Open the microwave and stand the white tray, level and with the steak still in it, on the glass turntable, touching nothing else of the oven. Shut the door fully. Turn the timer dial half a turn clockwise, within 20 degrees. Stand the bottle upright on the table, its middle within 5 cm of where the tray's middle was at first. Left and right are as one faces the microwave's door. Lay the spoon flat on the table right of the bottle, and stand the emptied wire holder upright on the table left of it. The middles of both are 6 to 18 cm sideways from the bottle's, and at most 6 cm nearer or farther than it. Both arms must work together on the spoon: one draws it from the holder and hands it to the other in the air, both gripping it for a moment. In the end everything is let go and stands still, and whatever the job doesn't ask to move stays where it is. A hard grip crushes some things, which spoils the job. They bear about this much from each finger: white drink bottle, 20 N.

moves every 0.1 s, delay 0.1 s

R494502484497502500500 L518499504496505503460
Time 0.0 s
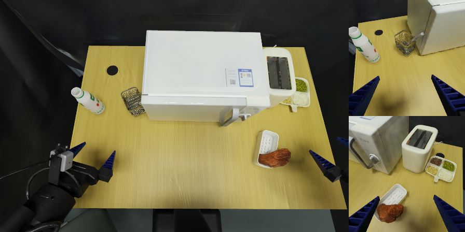C574 R620629263468558575592499539104e638543156 L440632260522558578597498474103e419606148

R487504468495504500500 L536497508492510505460
R480506453493506500500 L555492513491515507460
R478507446492508501500 L561492515489517509469
R474516448495511501500 L565492516490518508481
R473525454500513500500 L563493516491517508493
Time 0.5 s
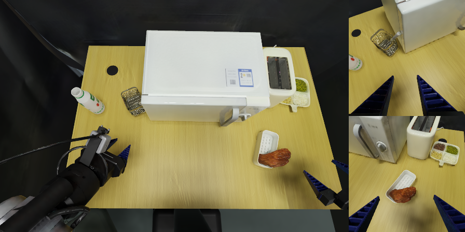C574 R612634242479565573596502526104e632542145 L466630265531574559588502452041e414605176

R470538470508516501500 L564498514493515505500
R471547486515519501500 L564499515496514503500
R470555500521521501500e438634435 L564504513499511499500e528499545
R466562508524522502500e380647435 L563506512502509497500e528503531
R468549516520516503500e349622459 L563511510505507494500
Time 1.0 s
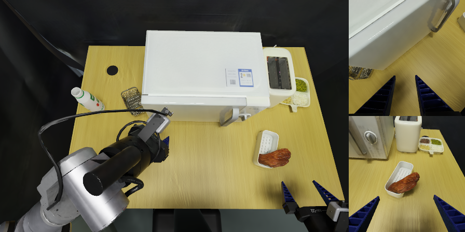C574 R604653234504545589600496498104e614571124 L498631272540578548575502434040e423604206

R480530513511509502500e392571483 L538507505504503495500e519512504
R491515508505505501500e443533498 L511505499e505504499
R495518501503505500500
R498513499502503499500e448517505 Le500500500
R500510498500504501500e482506503 Le500500500
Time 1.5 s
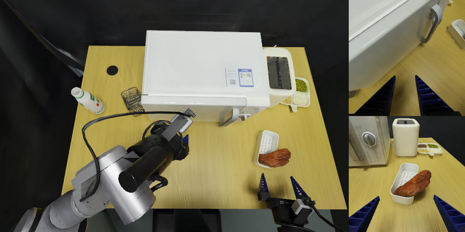C574 R597663237512535593599498488104e578598117 L508632273545574549573501432040e429607208

R502502500e504500500 Le500500500
Re503500500 Le500500500
Re503500500 Le500500500
Re503500500 Le500500500
Re502500500 Le500500500
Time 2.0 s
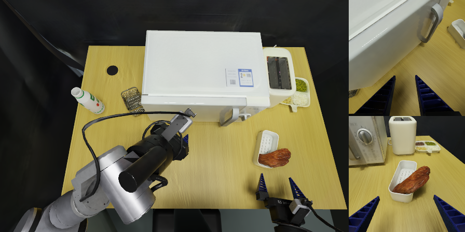C574 R598664237513536593599498486104e574599117 L508632273545574549573501432040e429607208

hold
hold
hold
hold
hold
hold
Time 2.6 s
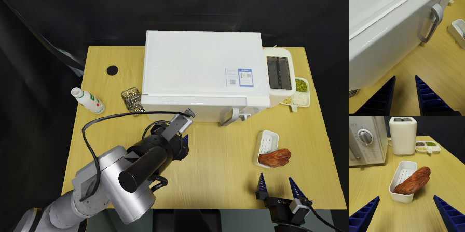C574 R598663237513535593599498486104e575599118 L508632273545574549573501432040e429607208

R499503500e500501501
R496511500498501502500e507503502
R492520500495503503500e516504504
R491522501494504502500e525505507
R491518502497505501500e531505509
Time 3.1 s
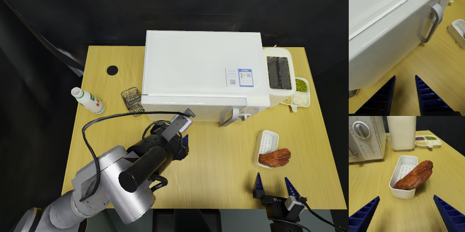C574 R596670237517541590598500482104e580600119 L508632273545575549573501432040e429607208

R492512501500505500500e531505511
R493505501503504499500e529504512
R495498502505503499500e526503511
R496494502505502499500e520501509
R497495501503500499500e512500506
